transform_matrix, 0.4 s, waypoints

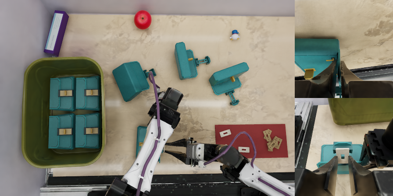R 213 101 135, 8 99 -11, 100 -8 0, 22. L 268 116 63, -9 -9 -99, -6 -99 9, 3. Camera 307 199 870, 12 -4 -99, -1 -100 4
right matrix: 0.007 0.997 0.076 0.213 0.106 -0.077 0.991 0.101 0.994 0.001 -0.106 0.135; gripper: 0.022
left matrix: 0.994 -0.062 -0.092 0.268 -0.070 -0.994 -0.088 0.116 -0.086 0.094 -0.992 0.063; gripper: 0.003

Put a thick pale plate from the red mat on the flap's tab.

right matrix: 0.027 0.996 0.082 0.213 0.126 -0.085 0.988 0.102 0.992 -0.016 -0.128 0.124; gripper: 0.000
left gripper: 0.000
